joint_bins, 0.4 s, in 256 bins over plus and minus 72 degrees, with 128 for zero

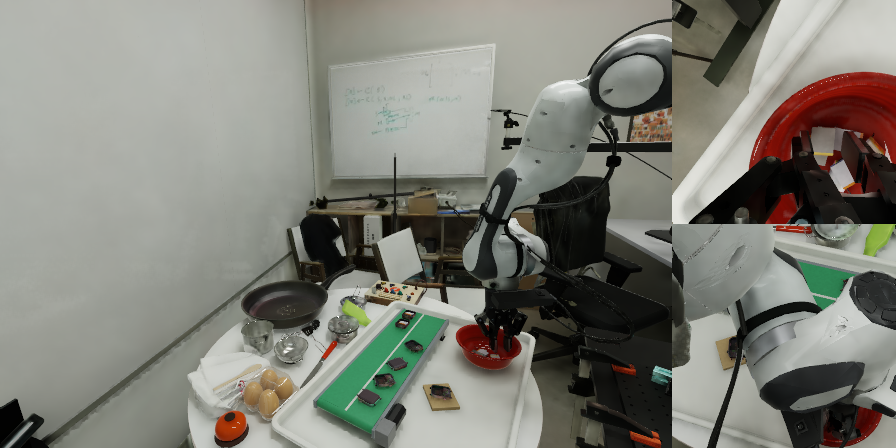R joints 10 31 -23 -139 45 157 2, 399 -139 59, -9 10 -99, 82 57 -1, 30. Camera 331 745 604, 53 -81 -24, -84 -54 -4

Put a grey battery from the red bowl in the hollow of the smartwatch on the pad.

127 128 129 128 127 128 129 89
